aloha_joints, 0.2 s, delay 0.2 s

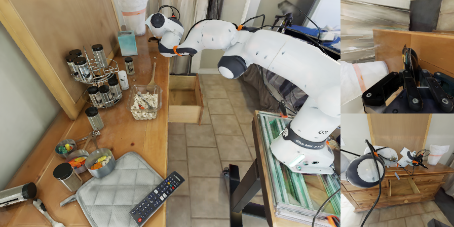R joints -28 81 -31 -25 -22 143 -22, 733 -627 101, 21 -82 -53, -13 51 -85, 17. Camera 387 509 507, 17 -71 -69, -97 -24 0
[-0.482, 1.407, -0.540, -0.438, -0.388, 2.488, -0.388, 0.20]

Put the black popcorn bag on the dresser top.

[-0.489, 1.458, -0.524, -0.384, -0.424, 2.453, -0.355, 0.68]
